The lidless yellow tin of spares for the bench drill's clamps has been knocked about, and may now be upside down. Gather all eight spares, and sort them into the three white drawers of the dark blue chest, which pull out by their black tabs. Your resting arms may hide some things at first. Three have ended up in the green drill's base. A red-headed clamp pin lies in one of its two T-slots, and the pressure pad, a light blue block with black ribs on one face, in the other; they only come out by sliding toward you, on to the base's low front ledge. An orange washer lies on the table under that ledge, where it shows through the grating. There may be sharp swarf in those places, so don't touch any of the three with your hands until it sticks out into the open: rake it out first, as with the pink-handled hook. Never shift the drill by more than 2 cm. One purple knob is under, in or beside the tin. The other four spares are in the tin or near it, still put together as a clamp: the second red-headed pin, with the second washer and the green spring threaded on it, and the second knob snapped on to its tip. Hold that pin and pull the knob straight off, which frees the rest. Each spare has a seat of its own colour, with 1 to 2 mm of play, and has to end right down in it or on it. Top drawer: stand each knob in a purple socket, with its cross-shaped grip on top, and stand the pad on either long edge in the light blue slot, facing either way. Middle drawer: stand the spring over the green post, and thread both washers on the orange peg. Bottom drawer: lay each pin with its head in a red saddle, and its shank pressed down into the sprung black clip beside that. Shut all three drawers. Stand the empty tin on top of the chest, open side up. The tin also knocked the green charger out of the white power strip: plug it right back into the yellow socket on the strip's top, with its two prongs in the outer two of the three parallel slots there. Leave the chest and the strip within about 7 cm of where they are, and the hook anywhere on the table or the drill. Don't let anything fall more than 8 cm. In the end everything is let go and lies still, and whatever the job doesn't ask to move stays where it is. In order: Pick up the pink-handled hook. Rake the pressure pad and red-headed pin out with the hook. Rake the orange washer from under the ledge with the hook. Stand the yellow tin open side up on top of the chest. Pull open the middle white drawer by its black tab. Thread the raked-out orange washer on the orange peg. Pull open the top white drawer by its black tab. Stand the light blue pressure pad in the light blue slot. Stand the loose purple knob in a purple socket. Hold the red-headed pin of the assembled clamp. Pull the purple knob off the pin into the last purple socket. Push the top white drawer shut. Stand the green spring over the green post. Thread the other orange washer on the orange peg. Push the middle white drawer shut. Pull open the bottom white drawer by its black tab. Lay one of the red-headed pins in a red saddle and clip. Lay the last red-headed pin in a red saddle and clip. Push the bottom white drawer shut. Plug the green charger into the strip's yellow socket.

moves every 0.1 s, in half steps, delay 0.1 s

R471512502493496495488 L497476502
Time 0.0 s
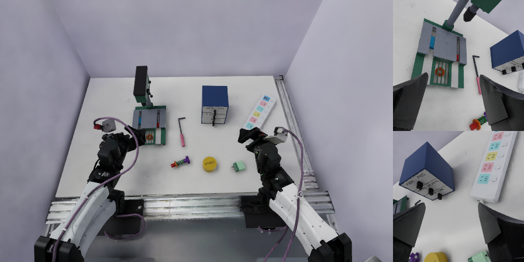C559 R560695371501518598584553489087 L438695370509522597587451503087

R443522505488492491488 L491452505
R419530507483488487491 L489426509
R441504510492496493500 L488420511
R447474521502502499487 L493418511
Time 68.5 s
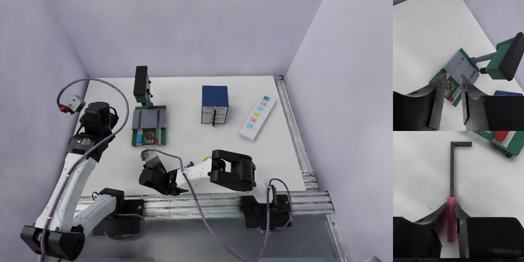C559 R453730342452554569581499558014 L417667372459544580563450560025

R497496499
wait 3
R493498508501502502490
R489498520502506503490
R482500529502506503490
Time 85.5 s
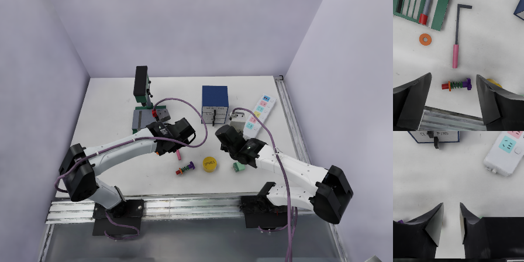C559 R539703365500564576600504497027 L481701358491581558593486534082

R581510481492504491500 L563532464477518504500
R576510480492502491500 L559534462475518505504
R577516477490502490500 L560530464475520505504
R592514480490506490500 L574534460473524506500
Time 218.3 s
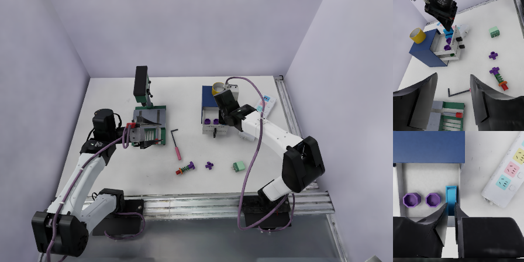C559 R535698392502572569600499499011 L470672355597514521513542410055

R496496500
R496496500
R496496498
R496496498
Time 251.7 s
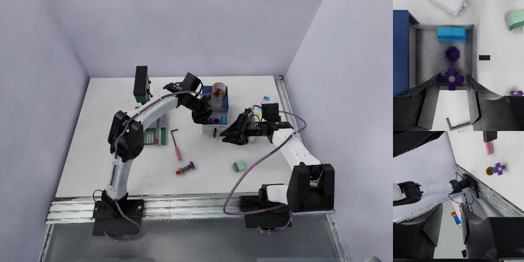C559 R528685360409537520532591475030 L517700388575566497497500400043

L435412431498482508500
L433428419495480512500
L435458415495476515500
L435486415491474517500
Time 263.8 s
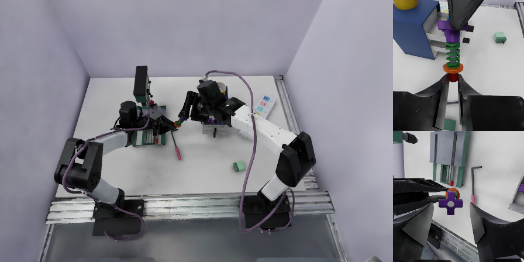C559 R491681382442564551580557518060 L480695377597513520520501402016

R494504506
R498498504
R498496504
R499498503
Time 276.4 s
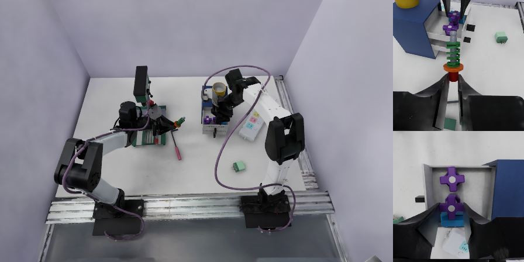C559 R524700390439579501501499600037 L480695377597513521521501402016

R500516500
R502516499
R501510497
R501504497
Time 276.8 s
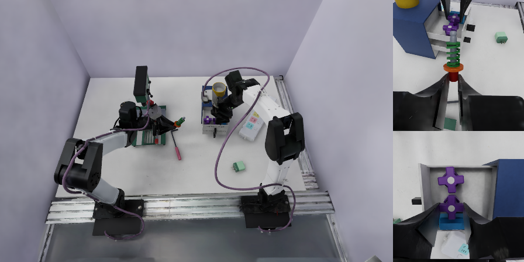C559 R523703390438579501501499600037 L480695377597513521521501402016

hold
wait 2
R501500497499502498514
R501500497499502498507
R501500497500502500506
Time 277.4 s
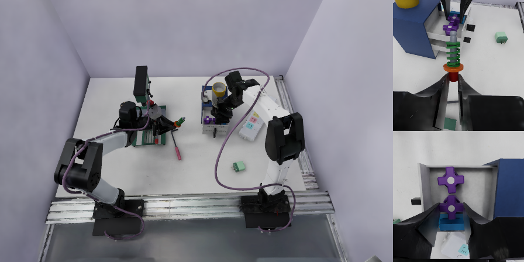C559 R523703390438579501501499600046 L480695377597513521521501402016

hold
hold
R499492503
R499492505
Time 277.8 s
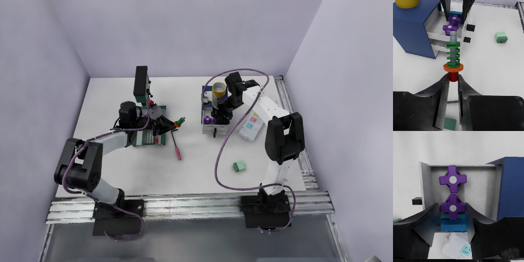C559 R524704390439579501501500600043 L480695377597513521521501402016

R506470503
R514450501
R517424497504510502500
R518400495506520503500
R508392486509532508500
R499390482512542509500
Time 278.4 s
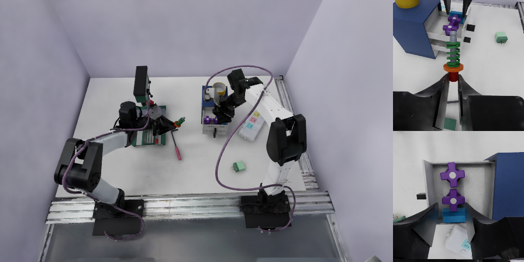C559 R525696389438578505507500600043 L480695377597513521521501402016

R497408483512548509500
R495436482510554510500
R494464485506556510500
R492476491508558509500
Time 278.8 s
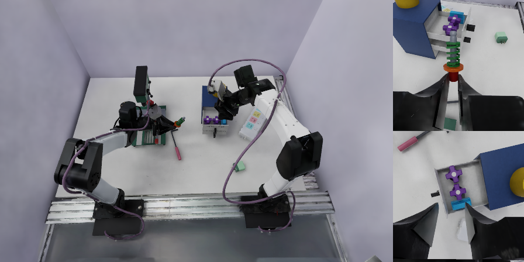C559 R526684384437574523530495595043 L480695377597513521521501402016

R493474499510558510500
R493474504513560511500
R494476506516562512500
R495480507517562513500
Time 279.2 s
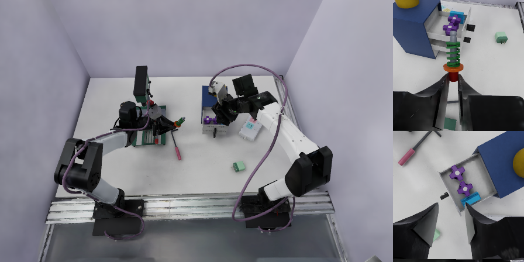C559 R525683381443572540552495585043 L480695377597513521521501402016

R497484506517564513500
R498486508520564514500
R499490510520566514500
R499492510520566514500
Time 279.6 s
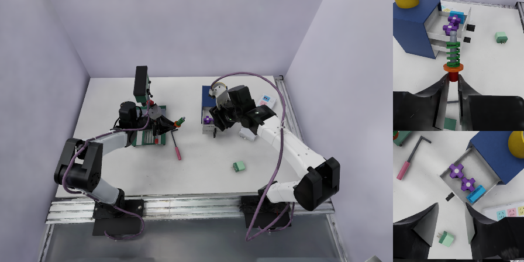C559 R523684377452568555572494570043 L480695377597513521521501402016

R502496512520568514500
R504500511521568516500
R508508509522568515500
R509512508523570517500
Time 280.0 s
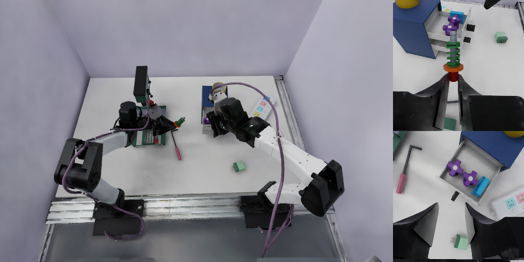C559 R523688375466564569587494549043 L480695377597513521521501402016

R509518508523570517500
R509520511523566517500
R511514515522556515500
R510516517520548511500
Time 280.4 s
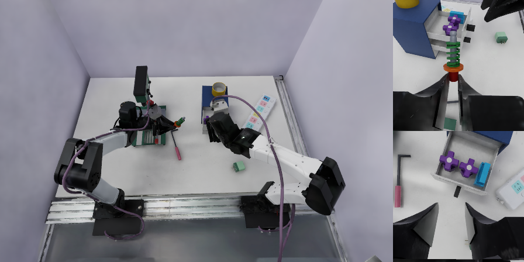C559 R522694372481559578596496526043 L480695377597513521521501402016

R509516516517540509500
R508514514516534507500
R507512512514528504500
R506510510514526504500
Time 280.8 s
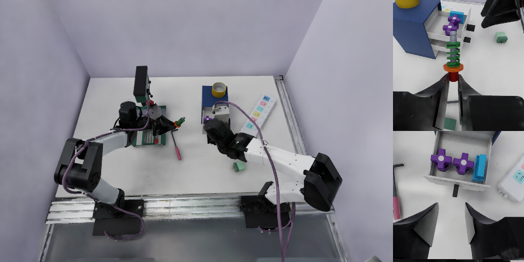C559 R523698373490556582599498513043 L480695377597513521521501402016

R505510509513524502500
R505512509513522502500
R507512508512520500500
R507506508511518499500
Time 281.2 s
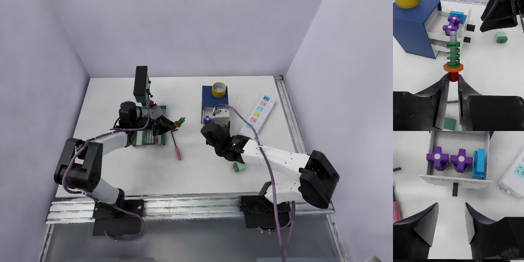C559 R523700372495555583600500506043 L480695377597513521521501402016

R507500508511514499500
R505496509511512499500
R508494509510510497500
R508494509510510497500
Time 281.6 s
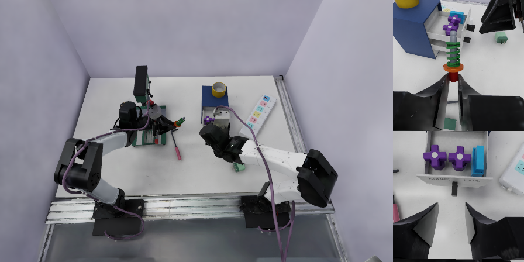C559 R523701372496554584600501504043 L480695377597513521521501402016

R507494508509508495500
R507496508507508496500
R506496506505506497500
R505496504503504498500
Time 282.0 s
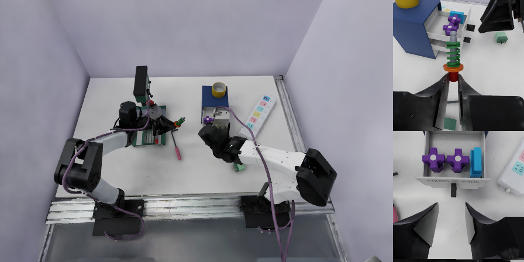C559 R524701373500552585600499501043 L480695377597513521521501402016

R502496503
hold
hold
hold
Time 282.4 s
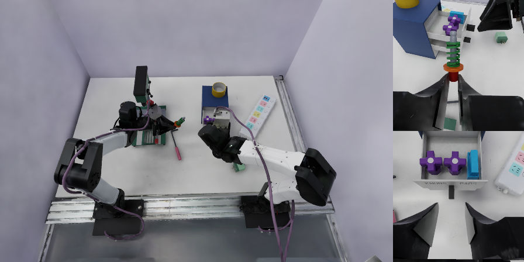C559 R524700374501551586600499500043 L480695377597513521521501402016

hold
R500512521500500500500
R503526542500502500500
R503526554
R506522554
R500508557
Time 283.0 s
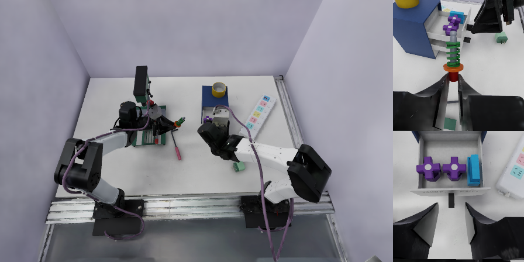C559 R525704379504550586600498496043 L480695377597513521521501402016

R495500565499492503500
R493494577499492503500
R488484592502492503500
R481472575506492506500
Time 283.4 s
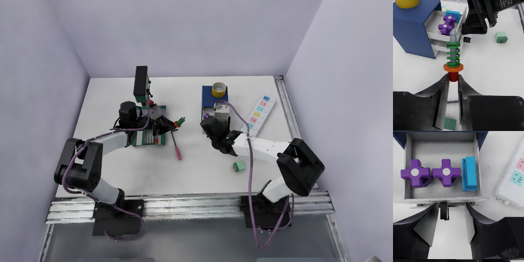C559 R527708388506553585600496495043 L480695377597513521521501402016

R482470573507492508500
R481470564507490508500
R482470570505492509500
R483470558505492509500
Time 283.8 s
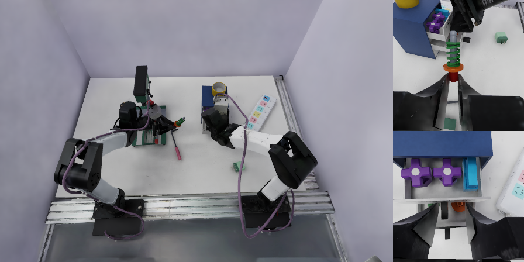C559 R527708396506553585600496496043 L480695377597513521521501402016

R483470551507492508500
R485470546507492508500
R486470547507492508500
R486468547507494508500
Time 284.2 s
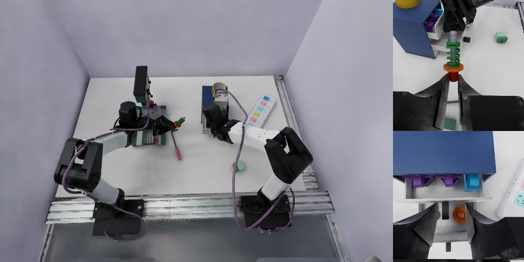C559 R526708400505553585600496496043 L480695377597513521521501402016

R486468540507494508500
R487468537507494508500
R488468539507494508500
R488468544507494508500
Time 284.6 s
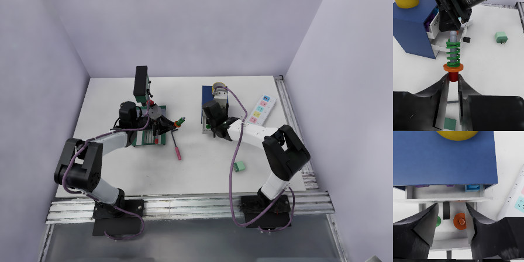C559 R526708402505553585600496497043 L480695377597513521521501402016

R489468541507494508500
R488468535507494508500
R488470528507494508500
R489470525507494508500
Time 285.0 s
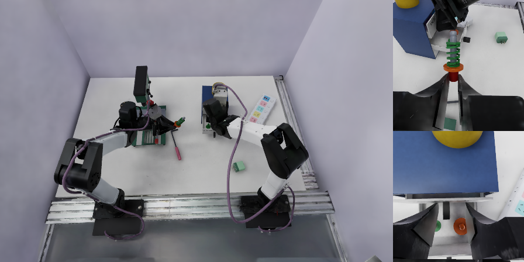C559 R526708404505553584600496497043 L480695377597513521521501402016

R489470525507494508500
R489470525507494508500
R490472522507496508500
R491478517506498506500
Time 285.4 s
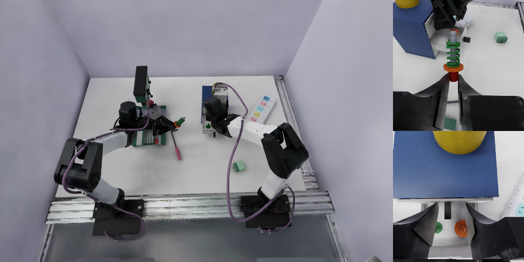C559 R525706406502552585600498498043 L480695377597513521521501402016

R495488507
R495488507
R495488507
R495488507
R495490507
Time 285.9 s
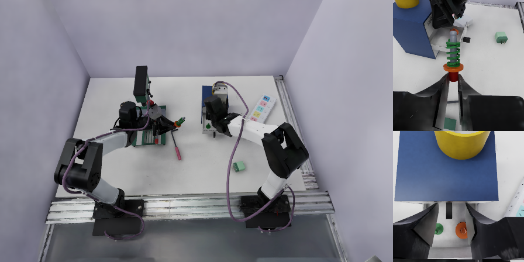C559 R525706406502553585600498499043 L480695377597513521521501402016

R495490507
R495490507
R497490506
R497490506
R497490506
R491490480
R488492454504498502500
R488490431
R494490409
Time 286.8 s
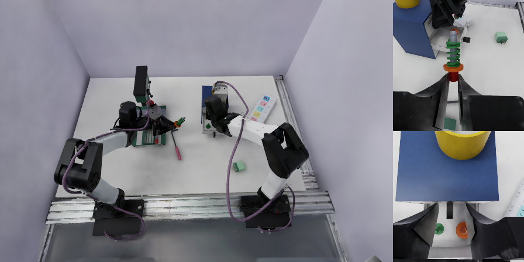C559 R523703406499550587600501500043 L480695377597513521521501402016

R511482378491498508500
R528484360476498511500
R525488359464496518500
R509498359456492520500
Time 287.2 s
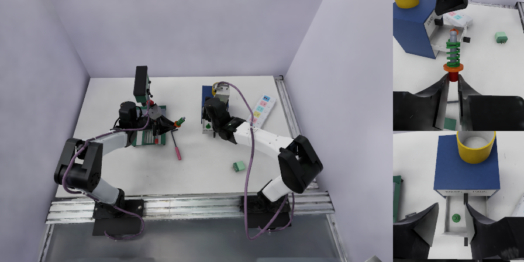C559 R520685396490541591598518503043 L480695377597513521521501402016

R485526368447488521500
R466536379442486519500
R455536392441486522500
R450532400440488525500
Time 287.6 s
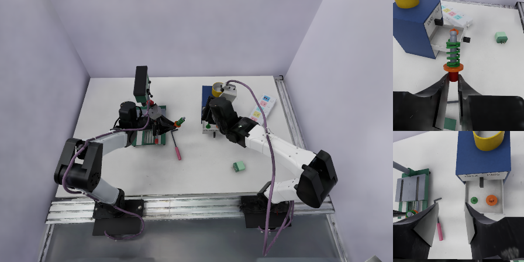C559 R512677385475547584592538506043 L480695377597513521521501402016

R442538411439488523500
R441548421441488518500
R456568431445490508500
R465582439449492499500
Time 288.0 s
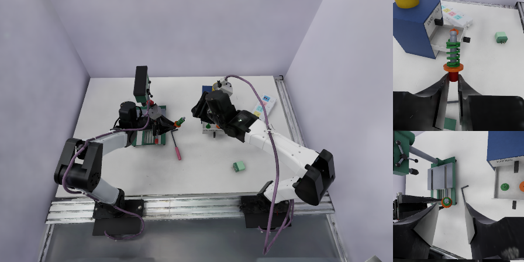C559 R501670381460551576582558504043 L480695377597513521521501402016

R475584448456494495500
R477578456461494492500
R482574457465494490500
R489570456466494489500
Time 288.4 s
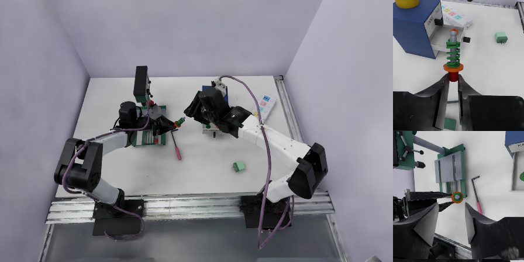C559 R495673381455556570578563500043 L480695377597513521521501402016

R493566456470494487500
R496568456471496486500
R499570457471496486500
R499572457471496486500
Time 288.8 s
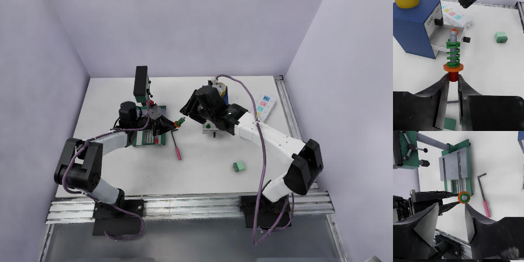C559 R491673382452556568575566498043 L480695377597513521521501402016

R500570459473496485500
R504564459475496484500
R508562458477496483500
R514562455478496482500
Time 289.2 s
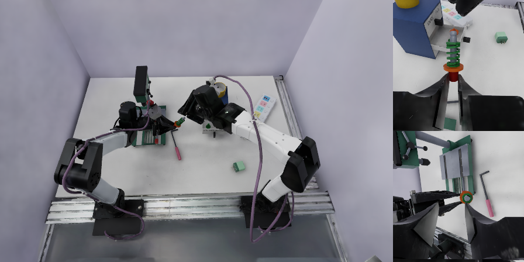C559 R489674382451557566574567497043 L480695377597513521521501402016

R515562454480496481500
R516564456479496480500
R516564456479496480500
R517564458479496480500
R521560465480498481500
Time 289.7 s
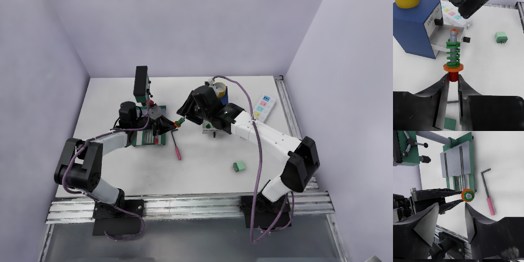C559 R488675380451559564575566497043 L480695377597513521521501402016

R522554474484500484500
R521546481488500486500
R517534486491500489500
R509516492494500494500
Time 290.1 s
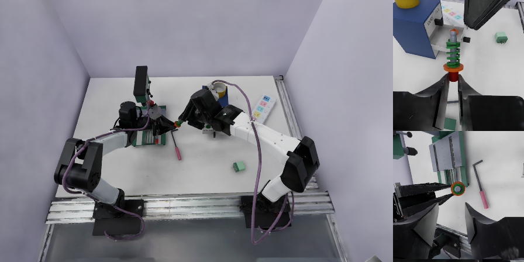C559 R491681376455566560579561492043 L480695377597513521521501402016

hold
hold
R498494504
R498494504
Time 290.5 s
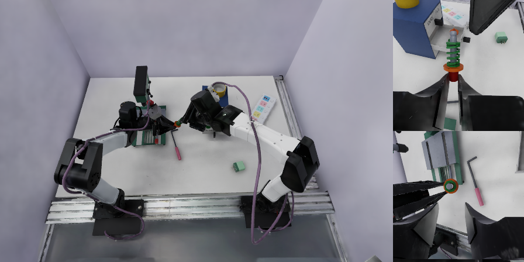C559 R492682376455568558580560492043 L480695377597513521521501402016

R498494504
R498494504
R498494504
R498494504
R498494504
R498494504
R491506517
R486514529
R481520536
R485512527
R488502528
R491492528507502505500
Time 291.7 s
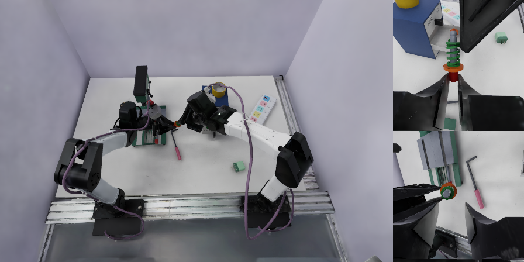C559 R489688378456570556581559491043 L480695377597513521521501402016

R492492530506502503500
R493496527505502501500
R494496526505502501500
R493490527506502503500
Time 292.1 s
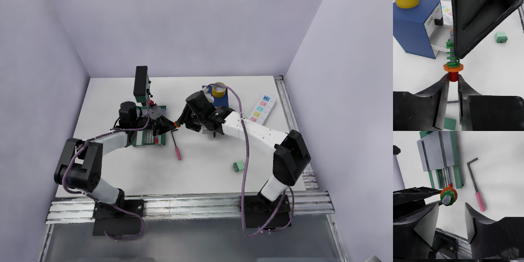C559 R487690379456570556581558491043 L480695377597513521521501402016

R492488530507502505500
R494488529506502503500
R497486527506502503500
R498480522506502503500
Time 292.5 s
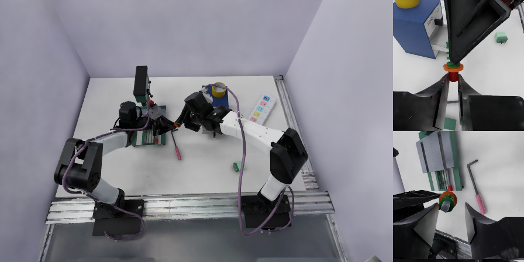C559 R486692381456570557581558490043 L480695377597513521521501402016

R499476519506500503500
R499476519506500503500
R499476519506500503500
R500482516506500503500
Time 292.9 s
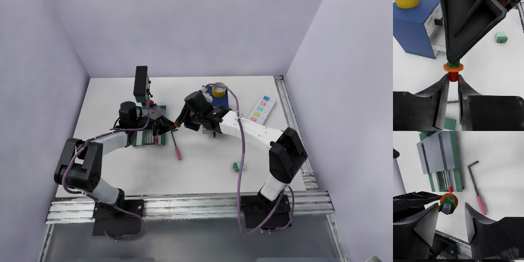C559 R486690382455568558580560491043 L480695377597513521521501402016

R500492509
hold
hold
hold
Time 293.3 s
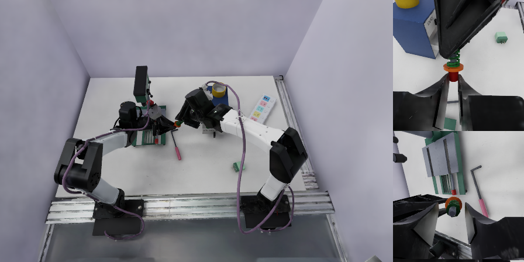C559 R486688383455567559579561492043 L480695377597513521521501402016

hold
R503502498
R505502497498502501500
R505502497
R505502497
R505502497
R505502497
R505502497
R504502495
R504502495
R504502495
R502500496
R501496497
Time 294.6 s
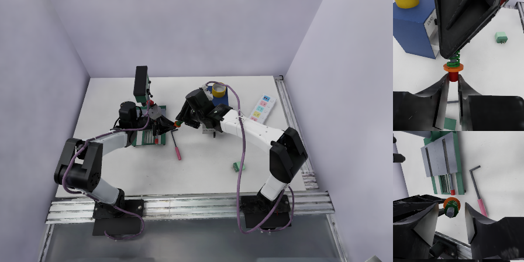C559 R486689383455567559580560492043 L480695377597513521521501402016

R501494497
R501496497
hold
hold
